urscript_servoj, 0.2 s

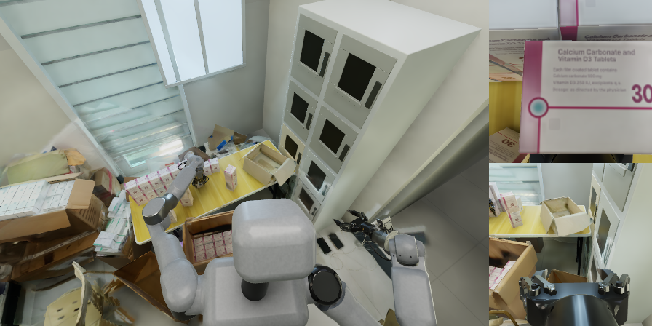R joints -132 51 110 122 49 -33 -53, 300 -445 264, 74 32 -60, 40 -92 0, 88. L joints -13 -63 54 -47 -145 41 -64, 684 271 21, 19 8 -98, 41 -91 0, 41. Camera -119 21 1212, 63 -3 -77, -8 -100 -2
servoj([-2.3112, 0.8896, 1.9129, 2.1300, 0.8598, -0.5843, -0.9185]) # right
rq_move(0) # right
servoj([-0.2340, -1.1042, 0.9409, -0.8196, -2.5255, 0.7116, -1.1178]) # left
rq_move(136) # left

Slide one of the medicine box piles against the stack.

servoj([-0.2613, -1.1224, 0.9968, -0.7728, -2.5447, 0.7253, -1.0825]) # left
rq_move(140) # left
